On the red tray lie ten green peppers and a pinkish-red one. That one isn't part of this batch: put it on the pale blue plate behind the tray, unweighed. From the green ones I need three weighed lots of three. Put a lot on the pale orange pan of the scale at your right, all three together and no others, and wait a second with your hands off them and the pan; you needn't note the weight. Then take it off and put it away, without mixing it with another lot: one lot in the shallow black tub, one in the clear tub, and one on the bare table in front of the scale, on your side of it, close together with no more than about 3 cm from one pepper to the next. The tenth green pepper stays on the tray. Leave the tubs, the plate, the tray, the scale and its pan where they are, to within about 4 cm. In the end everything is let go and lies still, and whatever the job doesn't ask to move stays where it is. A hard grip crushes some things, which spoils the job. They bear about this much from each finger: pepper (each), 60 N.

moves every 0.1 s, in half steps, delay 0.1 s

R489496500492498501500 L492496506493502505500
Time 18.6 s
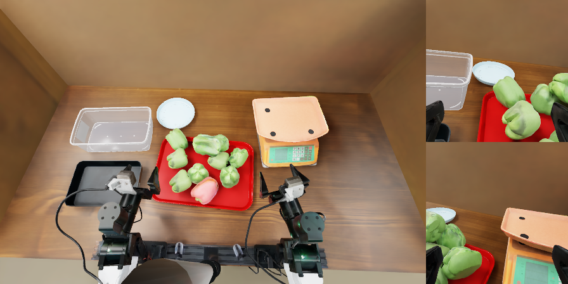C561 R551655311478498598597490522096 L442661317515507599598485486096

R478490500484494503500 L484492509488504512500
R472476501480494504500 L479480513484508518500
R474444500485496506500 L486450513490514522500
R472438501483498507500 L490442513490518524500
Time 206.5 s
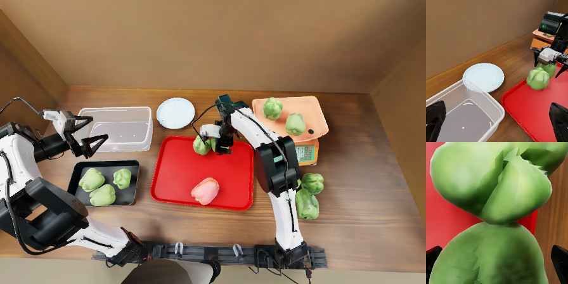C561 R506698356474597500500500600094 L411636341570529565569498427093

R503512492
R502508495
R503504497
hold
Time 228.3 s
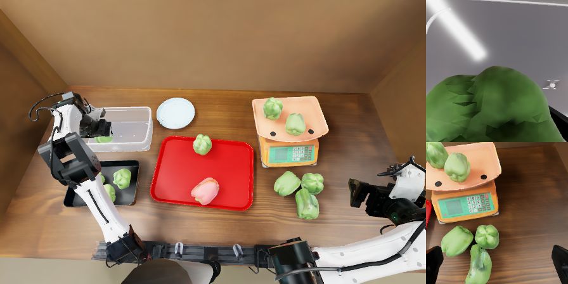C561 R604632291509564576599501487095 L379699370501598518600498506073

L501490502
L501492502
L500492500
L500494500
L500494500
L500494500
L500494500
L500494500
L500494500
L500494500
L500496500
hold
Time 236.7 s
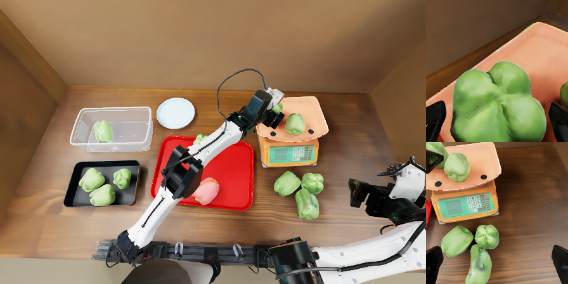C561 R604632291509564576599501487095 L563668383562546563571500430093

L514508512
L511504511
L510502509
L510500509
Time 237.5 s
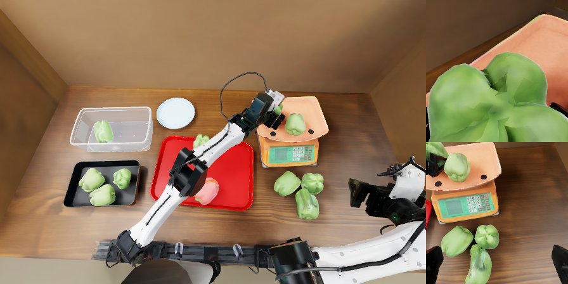C561 R604632291509564576599501487095 L566674386562546563571500430093

L503486501
L503486501
L503488501
L503492501
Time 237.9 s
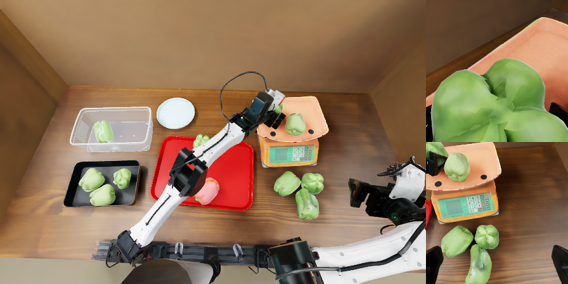C561 R604632291509564576599501487095 L566672386563545563571500430093

hold
hold
L500506500
hold
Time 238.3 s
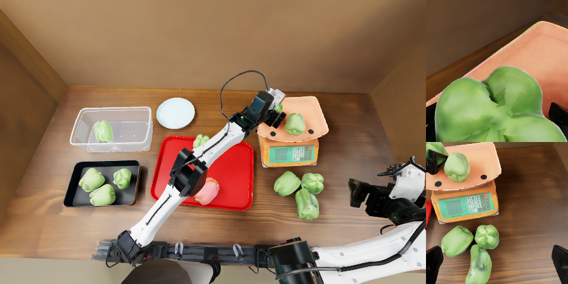C561 R604632291509564576599501487095 L566672386563545563571500430093

hold
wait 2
L500500500500500500494
L500500500500500500494
L500500500500500500488
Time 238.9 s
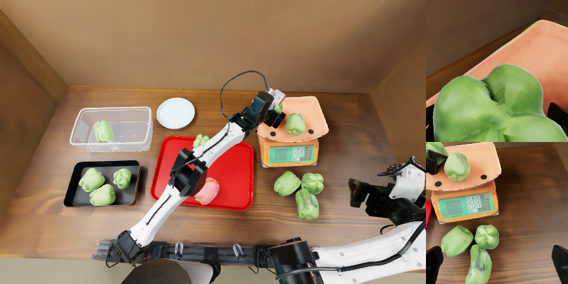C561 R604632291509564576599501487095 L566672386563545563571500430088

L500500500500500500488
L500500500500500500488
L500500500500500500488
L498500501500500500488
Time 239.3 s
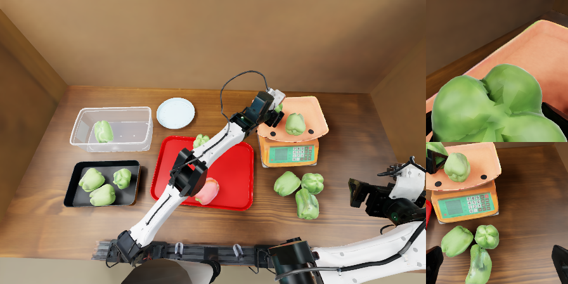C561 R604632291509564576599501487095 L566672386563545563571500429076

L498500501500500500488
L500500500500500500494
L500500500500500500494
L497482499505500496494
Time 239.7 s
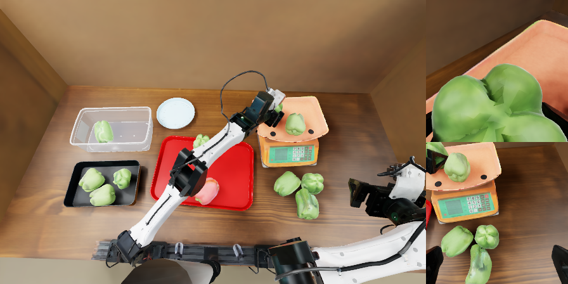C561 R604632291509564576599501487095 L566672386563545563571500429076

L495462498508500492504
L491430495512500488500
L488396492515500485500
L469362494518496486500
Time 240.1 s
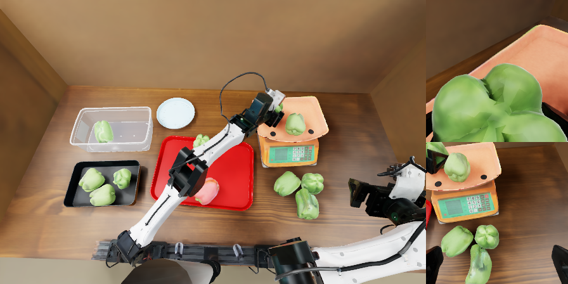C561 R604632291509564576599501487095 L566671386564541565571500429076

L452326494521492487500
L429316497521488489500
L415318499522488491500
L387348504518484497500
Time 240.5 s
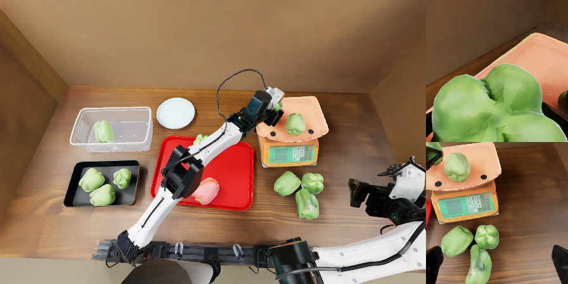C561 R604632291509564576599501487095 L562660382564539566571501430076

L362382513513482501500
L332410514511478506500
L316424511510478509500
L306424504509480511500
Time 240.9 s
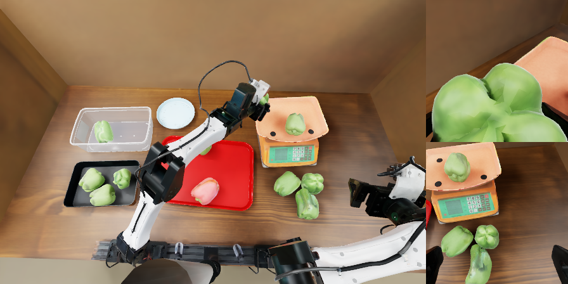C561 R604632291509564576599501487095 L540655383556544570576505435076

L306418499511482511500
L309418494511484511500
L313428488508486514500
L318438486506488515500
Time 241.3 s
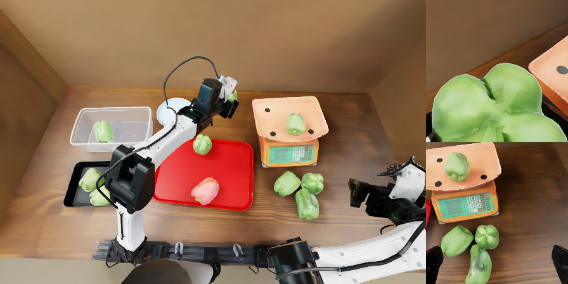C561 R604632291509564576599501487095 L509652384544550575582510444076

L322444484506490515500
L321448482506490515500
L323448482506492515500
L325448481504492516500
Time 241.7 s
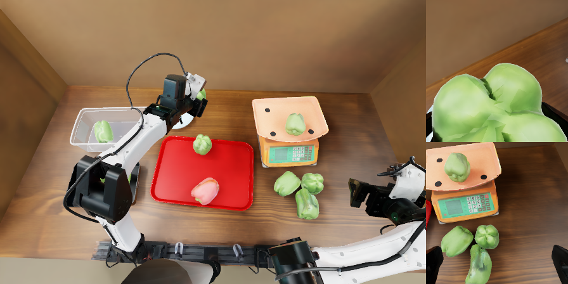C561 R604632291509564576599501487095 L479650384533557575586515451076

L328450479505494517500
L330452478503496518500
L332454478503496518500
L333456480501498519500
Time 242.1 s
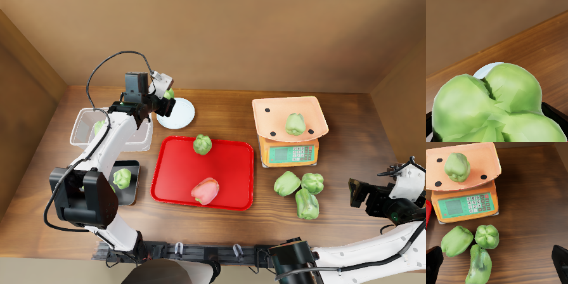C561 R604632291509564576599501487095 L450652382522566572588519456076

L336448487503498518500
L350472494498500516500
L365516499489500515500
L400586501471502508500
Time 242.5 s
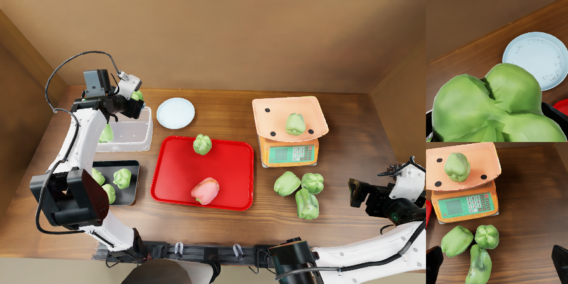C561 R604632291509564576599501487095 L423652379513573567589522460076

L430626504462500503500
L459630506462500499500
L471622508464498496500
L473594509473498498500
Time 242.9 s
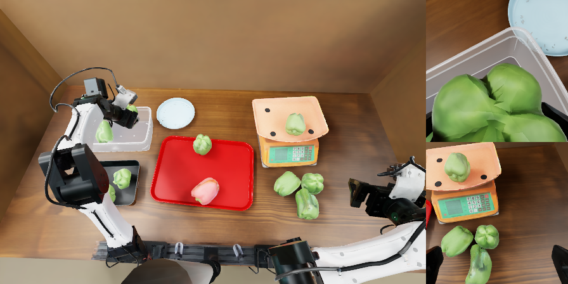C561 R604632291509564576599501487095 L416680378515589543589507455076

L472574510480498500500
L474550506487498501500
L474536506492498501500
L476524504
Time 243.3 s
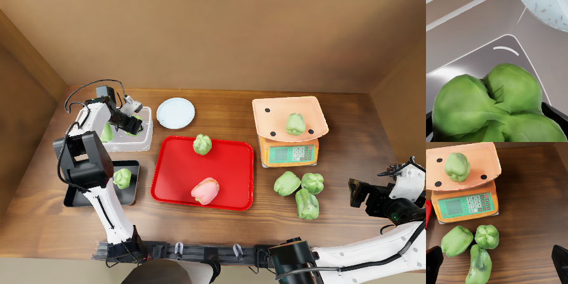C561 R604632291509564576599501487095 L415695378517594530589499455076

L477516501499498503500
L478510500499498503500
L480510500
L481502501
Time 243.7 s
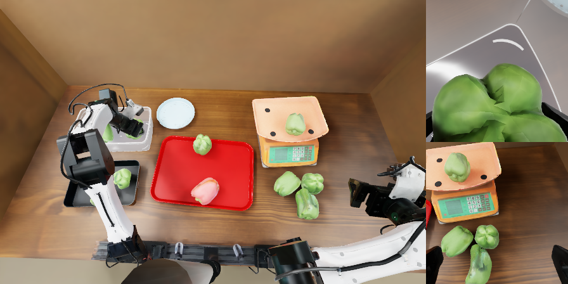C561 R604632291509564576599501487095 L415698377517595527589497455076

L481500501
L481500501
L481500501
L481500501
L481500501
L483500501
L485500500
L492502497
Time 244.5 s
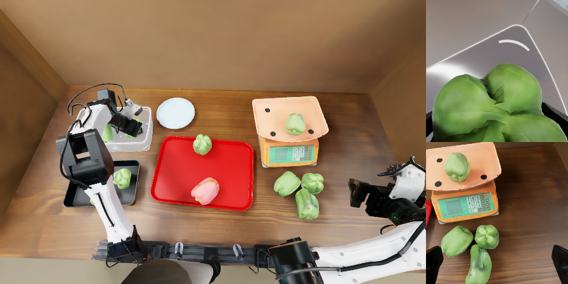C561 R604632291509564576599501487095 L413698378516594529590498456076

L498502496
L498502496
hold
hold
L501500497497500499517
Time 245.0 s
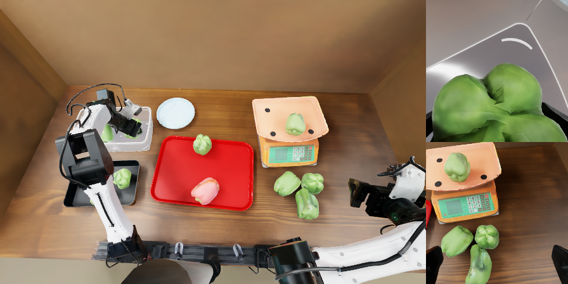C561 R604632291509564576599501487095 L412698378516594529589499455076

L501500497497500499517
L501500497497500499511
L504500500
L505500502
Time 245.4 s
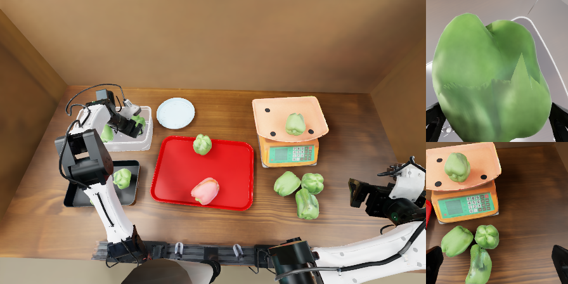C561 R604632291509564576599501487095 L412699377515595528590499456091

L506498504
L507472501506500500500
L509448496513500501500
L513408495520500502500
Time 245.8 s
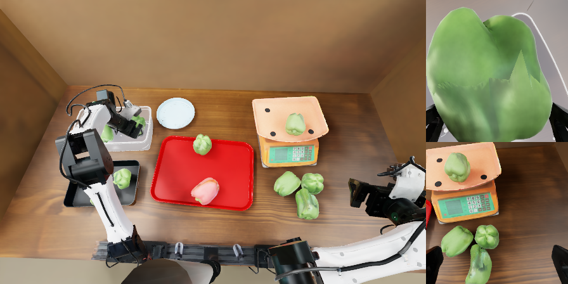C561 R604632291509564576599501487095 L412699377515595528590498456091

L514370492529500503500
L521326498543502508500
L528308499550504509500
L559318490551506507500
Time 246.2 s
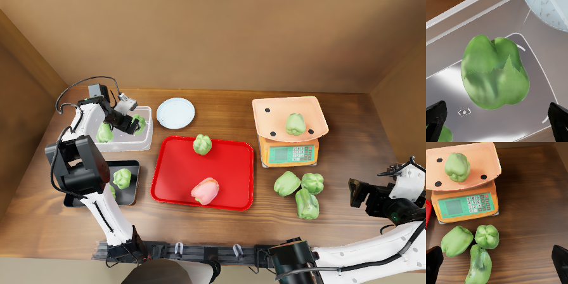C561 R604632291509564576599501487095 L411678377511589544590511457091

L589338484547506504500
L636386473537508495500
L658420468529508492500
L668460461519504488500
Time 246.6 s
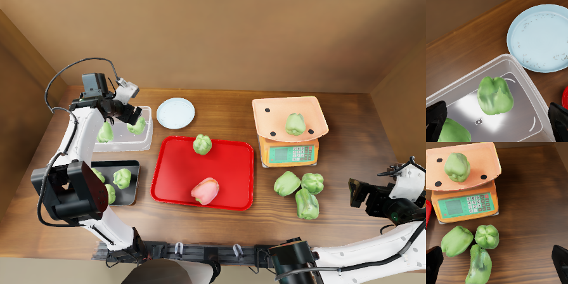C561 R604632291509564576599501487095 L429656377513575565586524455091

L667482460513502486500
L665492458510500483500
L660492458510498483500
L659488459510498483500
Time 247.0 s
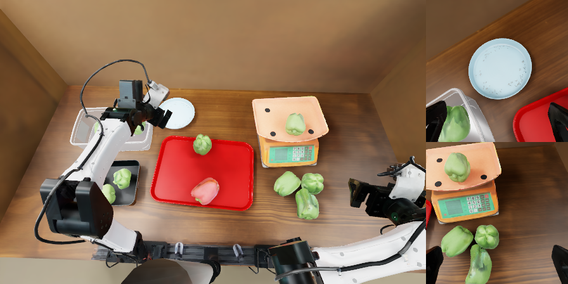C561 R604632291509564576599501487095 L459655373523569569584522450091

L654486459510498483500
L652486459510498483500
L650488460510498483500
L651494462507498482500
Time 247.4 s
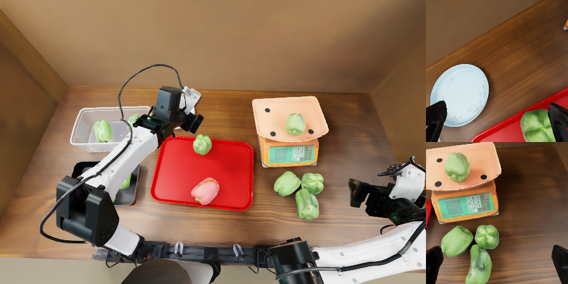C561 R604632291509564576599501487095 L488651368532562572582520446091

L651506467504500483500
L653508472504500483500
L658490479509502481500
L661476480512502477500
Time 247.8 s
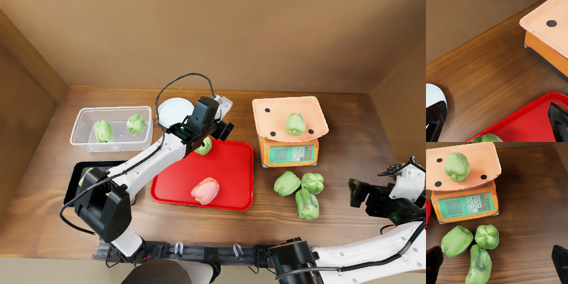C561 R604632291509564576599501487095 L515655362540558571580516442091

L661474480511504476500
L663478479509506475500
L666480477507508475500
L657480477507508475500
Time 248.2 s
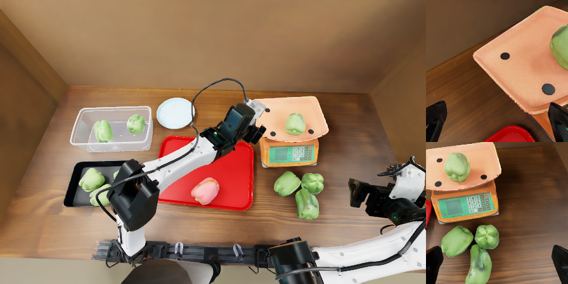C561 R604632291509564576599501487095 L543654359551549570577510437091

L648478476507508475500
L621480477504506479500
L601480481503506481500
L577480481504504483500
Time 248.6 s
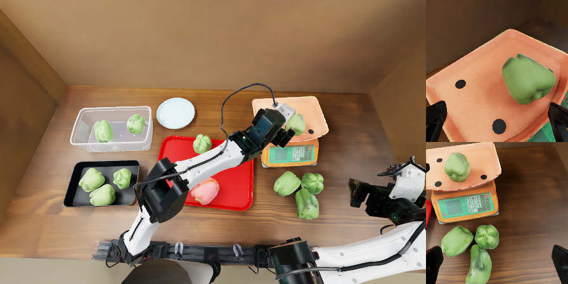C561 R604632291509564576599501487095 L565653356560542568573505432091

L563482480502504484500
L540486481502502488500
L524486485501500491500
L515486489501500493500
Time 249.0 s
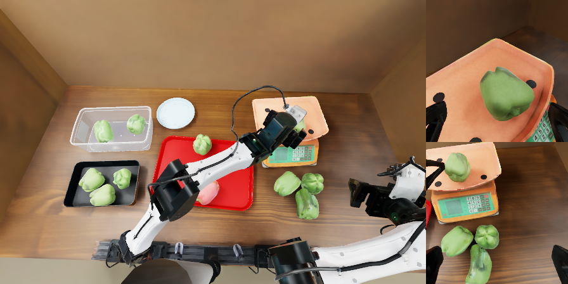C561 R604632291509564576599501487095 L572653355563539567572503431091

L511484491501500493500
L511486491500500494500
L511488491500500494500
L509490492
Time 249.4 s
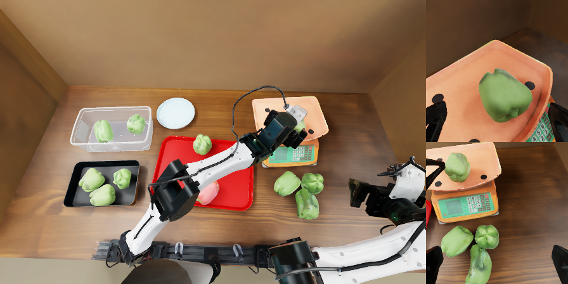C561 R604632291509564576599501487095 L572651355563538567572502431091

L508496492
L503498497
hold
hold
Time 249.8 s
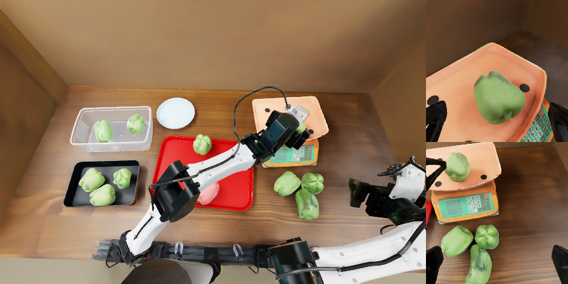C561 R604632291509564576599501487095 L573651354564537567572501431091

hold
L514518513504498498500
L530536524507500495500
L537556530507500495500
L533572532506500500500
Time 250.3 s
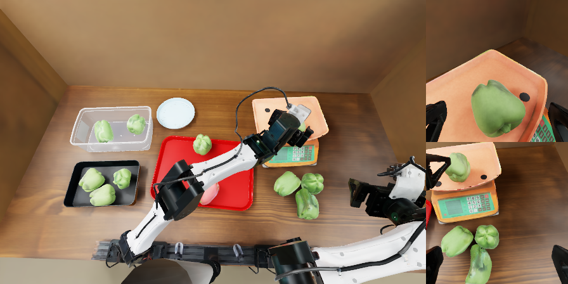C561 R604632291509564576599501487095 L578654357565532569573499431091

L529560533506500500500
L525544533506500500500
L518528532
L514520529
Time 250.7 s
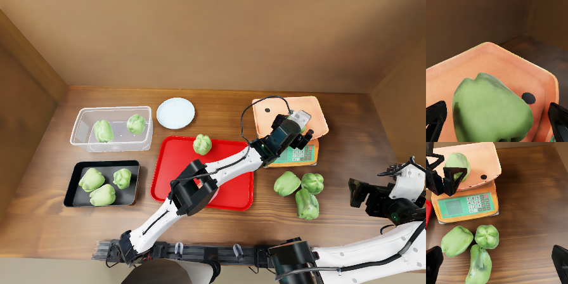C561 R604632291509564576599501487095 L584664361566530569573499431092

L511516526
L509520522
L505526522
L502532521500502506500
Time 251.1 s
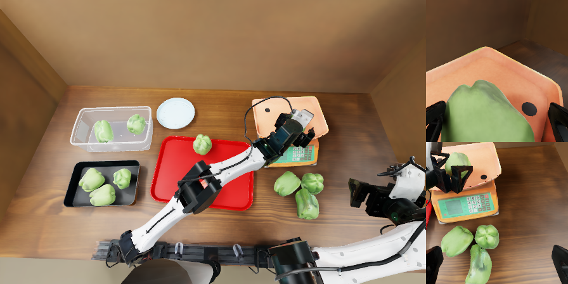C561 R604632291509564576599501487095 L587664363566526570573499432092

L501538519499502507500
L500542520499502507500
L498540516497502508500
L497536512497504508500
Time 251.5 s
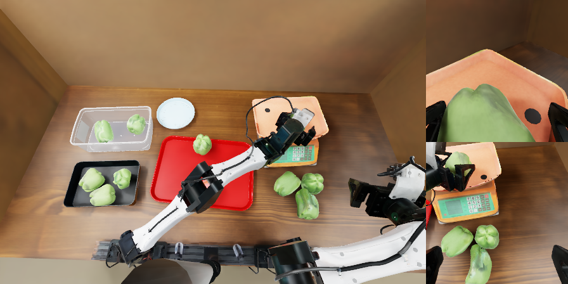C561 R604632291509564576599501487095 L588665365566525571574499432092

L495532509497504508500
L494530507497504508500
L494530507497504508500
L494530507497504508500
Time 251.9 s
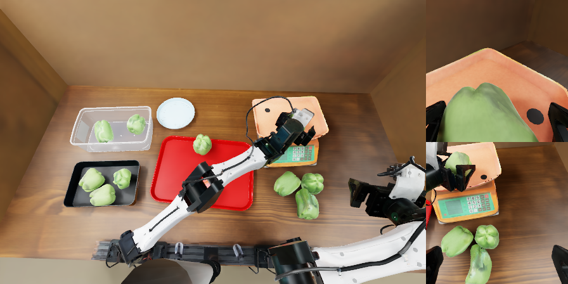C561 R604632291509564576599501487095 L588666366565526571574500432092

L496526506496504506500
L495514504
L495498504
L497490503
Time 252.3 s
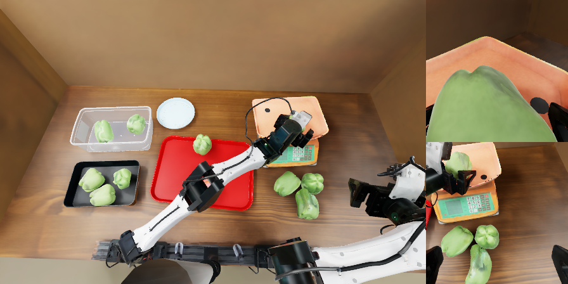C561 R604632291509564576599501487095 L588671366566530569572500431092

L497490503
L498490501
L498490501
L498490501
L498490501
L498490501
L498490501
L498492501
L498492501502500499494
L498492501502500499494
L500492500502500499488
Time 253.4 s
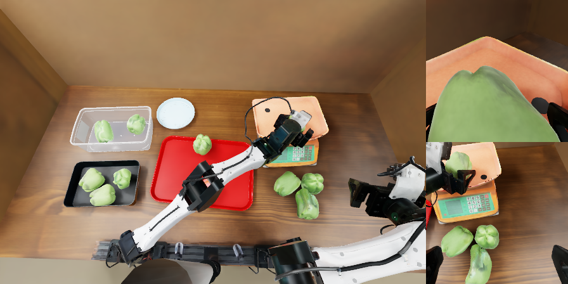C561 R604632291509564576599501487095 L587671366566530569572501431087

L500494500502500499488
L499492498502500499488
L504494494500500500488
L503496492500500500488
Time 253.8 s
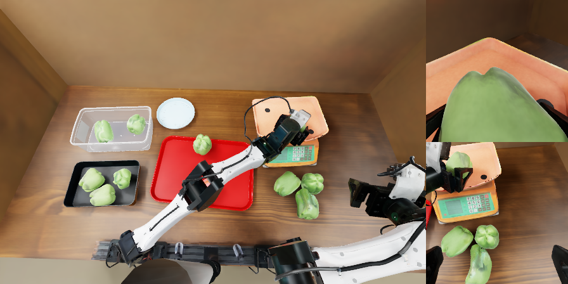C561 R604632291509564576599501487095 L587671367566529569572501431073

L504494494500502500488
L500496496500500500488
L501494497500500500494
L501496497500500500494
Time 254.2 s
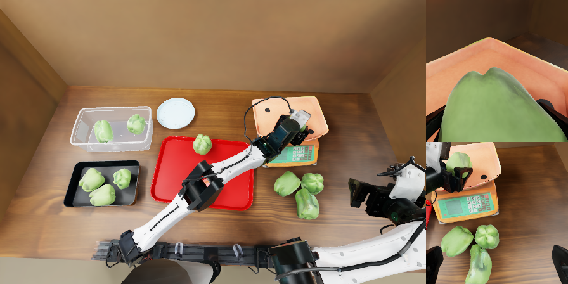C561 R604632291509564576599501487095 L587671367566529569572501431071

L499476498501500497494
L498456501504500494504
L496418500507500491500
L496382500512500486500
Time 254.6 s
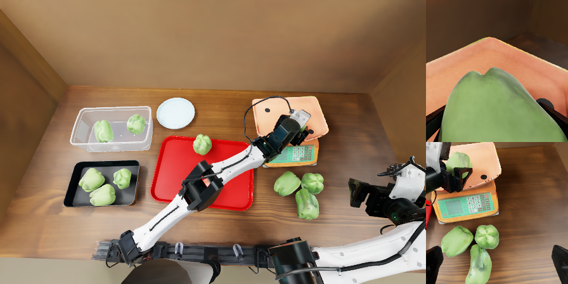C561 R604632291509564576599501487095 L587670367566530569572501431071

L478352499512494486500
L461330501512490488500
L444342502512486488500
L434374504509484492500
